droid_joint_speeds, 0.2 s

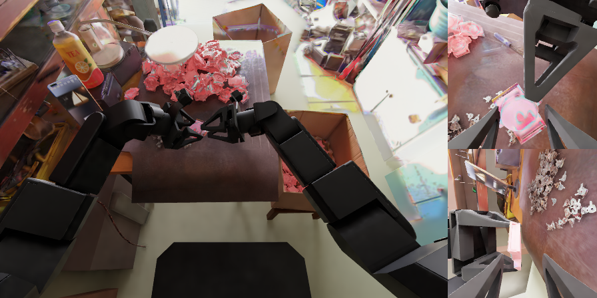R joints -24 6 31 -74 -87 -5 66, 540 69 471, -2 95 -32, 11 -32 -94, 44. L joints 19 -25 -20 88 40 -49 -54, 538 105 475, 29 -70 -66, -92 -39 1, 51. Torso joints 119. Base. Camera 218 25 921, 50 0 -86, 0 -100 0

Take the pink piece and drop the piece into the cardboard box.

[-0.03, -0.01, 0.01, 0.02, 0.01, 0.01, 0.00, 0.55, 0.00, 0.01, -0.01, 0.00, 0.00, 0.00, 0.00, 0.70, 0.000, 0.000, 0.000, 0.00]
